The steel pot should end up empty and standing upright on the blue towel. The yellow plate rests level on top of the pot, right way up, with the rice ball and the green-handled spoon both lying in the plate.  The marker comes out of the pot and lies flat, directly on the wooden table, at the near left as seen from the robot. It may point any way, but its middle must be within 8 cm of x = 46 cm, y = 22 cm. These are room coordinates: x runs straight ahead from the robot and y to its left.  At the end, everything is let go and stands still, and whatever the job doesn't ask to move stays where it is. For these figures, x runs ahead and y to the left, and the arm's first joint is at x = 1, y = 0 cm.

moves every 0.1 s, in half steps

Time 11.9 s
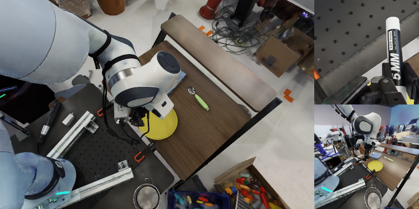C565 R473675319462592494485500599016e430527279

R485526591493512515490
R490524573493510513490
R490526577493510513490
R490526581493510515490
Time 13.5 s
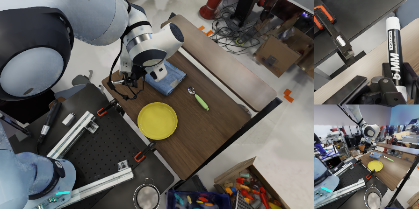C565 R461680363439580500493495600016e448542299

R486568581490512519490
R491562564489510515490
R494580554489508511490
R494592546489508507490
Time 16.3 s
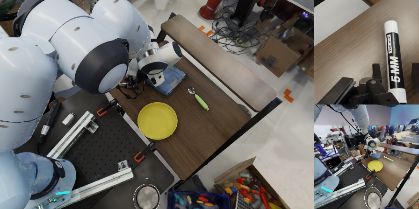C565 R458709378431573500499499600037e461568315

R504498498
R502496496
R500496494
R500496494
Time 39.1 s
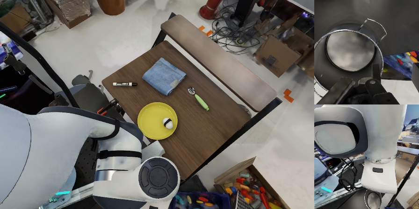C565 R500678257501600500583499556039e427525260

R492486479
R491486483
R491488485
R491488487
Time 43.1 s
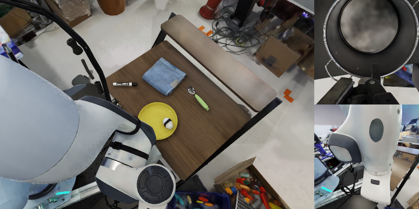C565 R498686256500600502583499556039e437528269

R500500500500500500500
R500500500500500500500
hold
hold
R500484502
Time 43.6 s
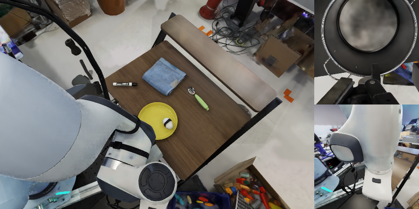C565 R499686256500600501583500556039e437528270

R498470504
R494466520
R489466537
R482470547508500501500
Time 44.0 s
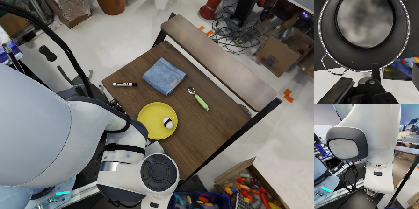C565 R500684258500600497582501557039e434527268

R481476539508500501500
R479482533508500501500
R480486529508502503500
R480488527508502503500
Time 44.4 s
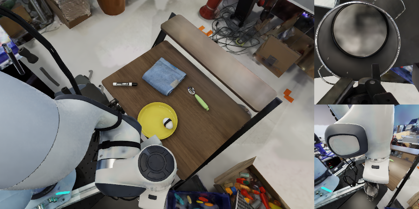C565 R499683262501600498582501557039e432526266

R482488525506500502500
R484488525506500502500
R484488527506500502500
R484488523508500503500
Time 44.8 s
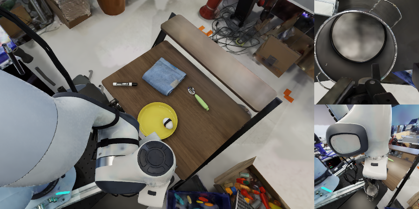C565 R498682264501600498582501557039e431526266

R484488521508500503500
R485488519506500502500
R485488517506502502500
R485488515506502500500
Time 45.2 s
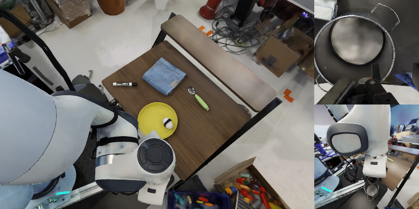C565 R498682265500600498582501557039e431526266

R487490513506500500500
R487490511508500501500
R489490511506500500500
R489490509506500500500
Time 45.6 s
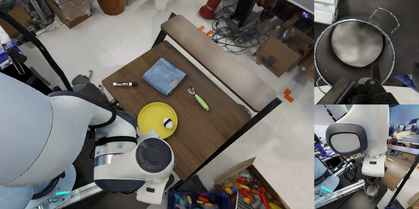C565 R497682266500600499582500557039e430526265

R492492505
R494494502
R498496496
R500500494
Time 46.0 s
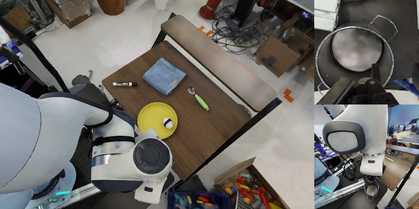C565 R496681268500600501582499557039e428525263

R501502492
R500502494
R500502496
R502502496
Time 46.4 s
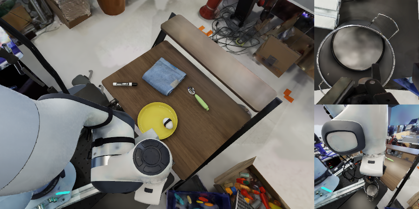C565 R496681267500600501582499557039e428525263

hold
hold
hold
hold
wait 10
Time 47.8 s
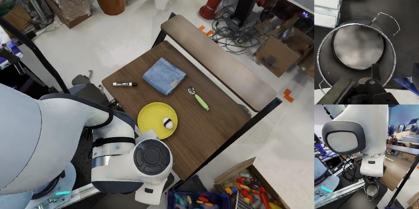C565 R496681267500600500582500557039e428525263

hold
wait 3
R498510502
R498520502
R500532502
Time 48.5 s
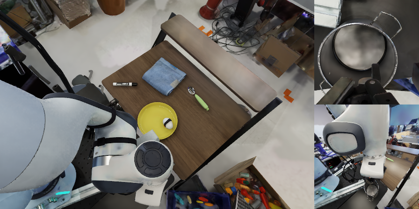C565 R496682266499600502582500557039e430526265

R504542504
R506546502
R506546500
R506540494494500498500
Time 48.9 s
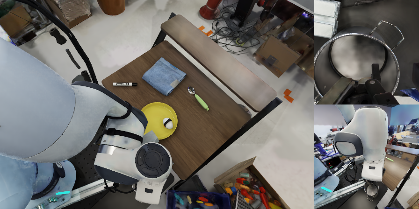C565 R495687268499600502582500557039e435528272

R509534491
R509524489
R509516491
R509510493
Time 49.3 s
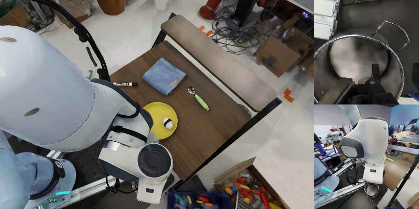C565 R496691267498600501582501557039e440530276

R508504495
R506502494498500496460
R506502496498500496460
R506502496498502496463
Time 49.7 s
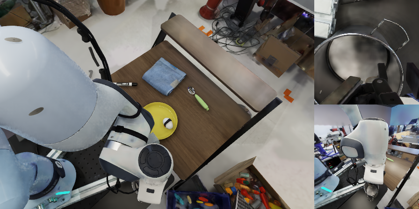C565 R496691267499600501582501557022e440530276

R504502496498502496473
R502502496498500498482
R500500498500500500492
R498500498
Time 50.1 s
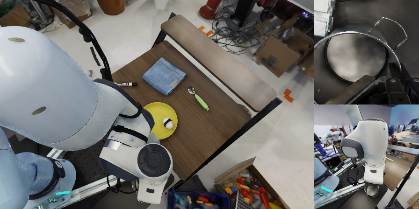C565 R497691267500600501582500557004e440530276

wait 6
R498490498
R498480498
R498452498
R496424502
R487410515
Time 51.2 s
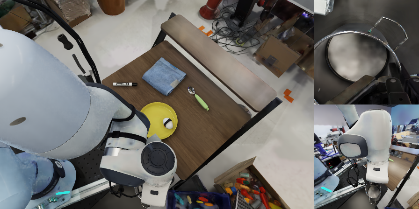C565 R500687264501600496581502559004e437529273

R474406524510506503496e375460350
R468418528512506501496
R468432528512506501496
R468456524510506503496
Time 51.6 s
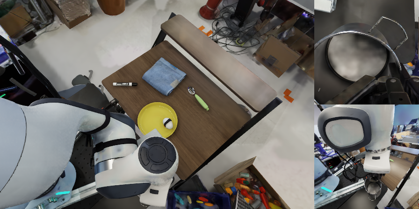C565 R500677265501600498581500559004e426525259

R471474516506506504496
R473486510504504504496
R475492506
R478494504
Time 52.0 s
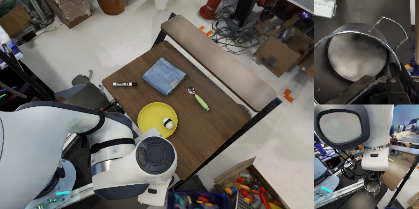C565 R499675266501600500581499558004e422524256

R478494504
R482492505
R488492505
R494494506
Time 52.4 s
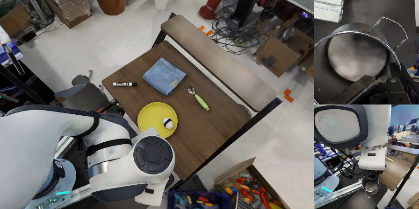C565 R497674266500600500582500557003e420524254

R498498504
hold
hold
R502504500
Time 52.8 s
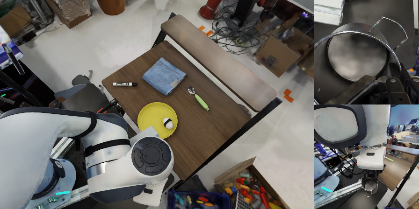C565 R496674267500600501582499557003e419524252

R502504500
R502504498
R502504496
R502504496
R502504496
R504502496
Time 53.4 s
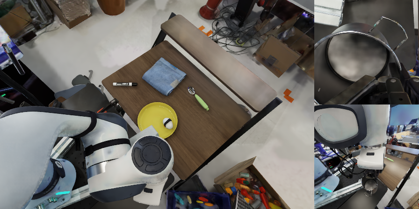C565 R496674267500600501582500557003e419524253

R504502496
R504502496
R506500498
R506498498
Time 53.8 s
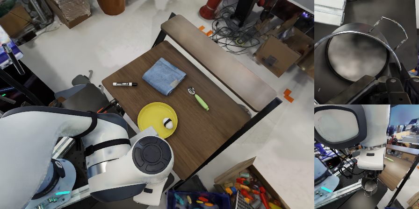C565 R496674267499600501582500557003e420524253

R506498500
R504498500
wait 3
R503500518
R506500533
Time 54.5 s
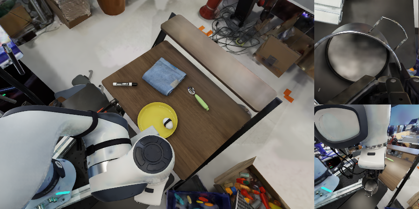C565 R497674267500600501582500557003e420524254

R509500561
R512500581
R513502593
R515504595500500500496
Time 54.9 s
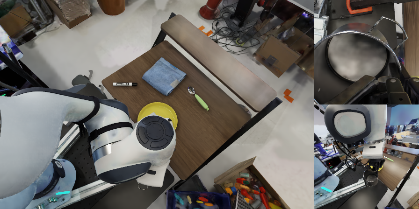C565 R498673279500600501581499558003e422524257

R515504595
R517504594
R513504567
R513504567498500502496
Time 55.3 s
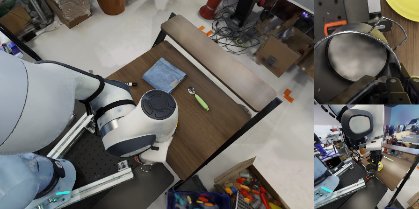C565 R500673293500600501581499559003e426525264

R515504571
R515502585
R511504567
R509506569500500504496
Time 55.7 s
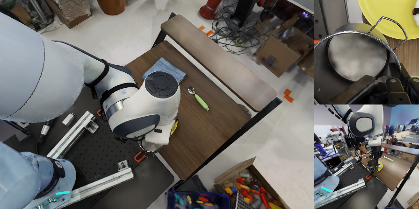C565 R502673304501600501580498560003e428526271

R508506573
R510504583
R507502565
R509504569
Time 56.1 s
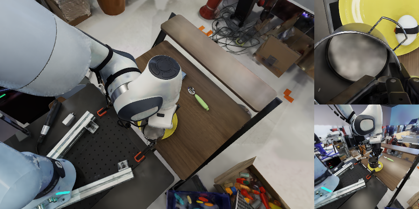C565 R504673315501600501580498560004e429527278

R510504573498500504496
R511502585
R509504567
R509506571
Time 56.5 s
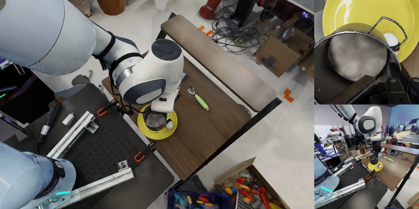C565 R505673327501600501579498561004e430529285

R510506573
R513504585
R509504567
R511506571500502504496
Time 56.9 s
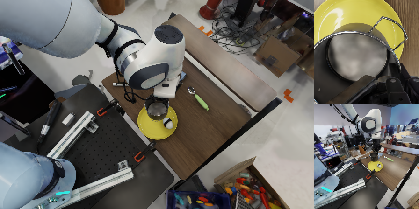C565 R507673338502600500579498562004e431531292

R510506575
R513504587
R509504569
R511506571500500504496
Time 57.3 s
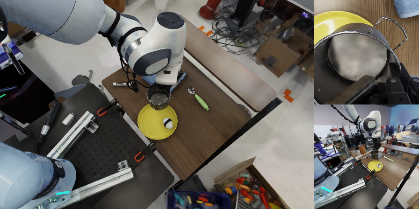C565 R509672350502600500578498562004e432534298

R512506575
R513506587
R511506569
R510508573
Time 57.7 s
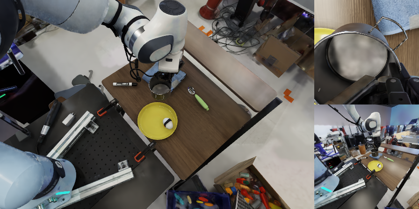C565 R510672361502600500577498563004e433538304

R512508577500502506496
R513506589502502506496
R511506571
R512512573
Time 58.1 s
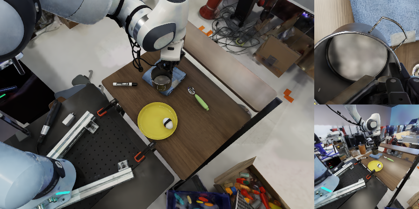C565 R512672372502600500577498564004e435542310

R514518577
R515522587500502506496
R513520569
R513538565
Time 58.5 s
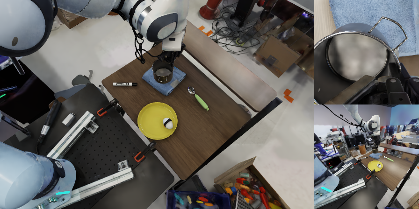C565 R513674383502600500577499564004e436548316

R513552561
R513558561502502506496
R513548545
R512548531502502506496
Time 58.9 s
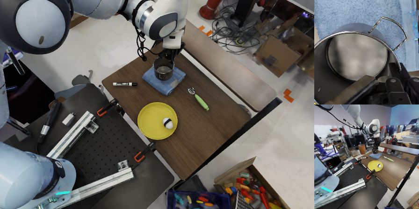C565 R514681391502600499576499565004e438555322

R511546519502502506496
R507542515504504506496
R507534511504504506496
R505530508504504504496
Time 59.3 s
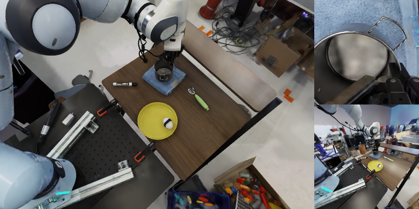C565 R514687392502600498576500565004e440560324

R507526509506504504496
R505524508506504504496
R508520507506504504496
R508522507506504502496
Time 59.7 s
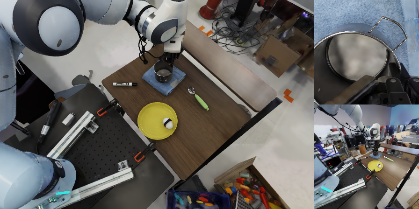C565 R514690392501600497576501565004e441562325

R508522507506504502496
R508518507508504503496
R508516507508504503496
R508514507508504503496
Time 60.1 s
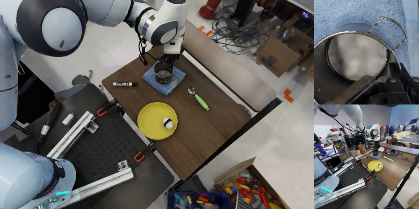C565 R514692392501600498576501565004e441563326

R508510507506502502496
R508508507506502502496
R508506507506502502530
R508506507506502502530
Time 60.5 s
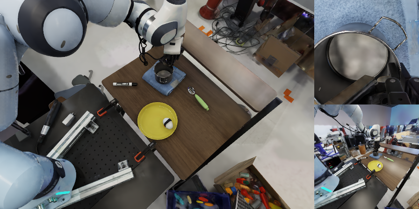C565 R514692393501600498576500565009e441563326

R506506504506502504529
R506506502506502502519
R506506500504500502510
R502506500
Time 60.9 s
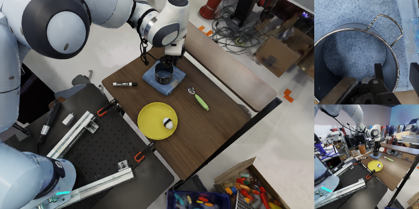C565 R515693393500600500578500563034e442564326

hold
hold
hold
hold
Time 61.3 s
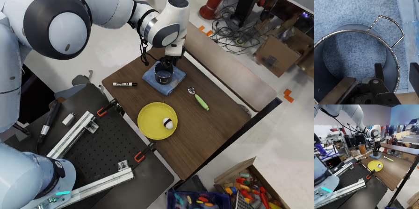C565 R515693393500600500577500564033e443564326

hold
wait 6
R500480500
R500462500
R516430477502504496512
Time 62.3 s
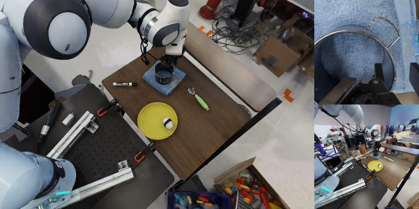C565 R516692394500600501577499564034e443563325

R530400454502506496512
R542416429502506496510
R541444409502506498500
R538476399500506498500
